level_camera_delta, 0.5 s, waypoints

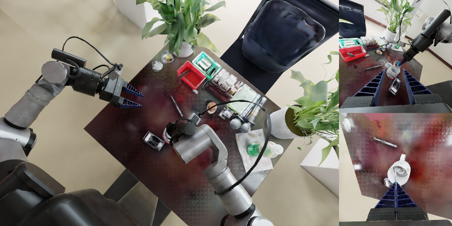R 22 783 84, -16 95 26, 73 29 -62, 3. L -113 636 197, 90 38 -20, -2 -42 -91, 51. Camera 932, 0 97 22, 100 0 0

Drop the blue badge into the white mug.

R489548509500500500498 L500499500500500500501
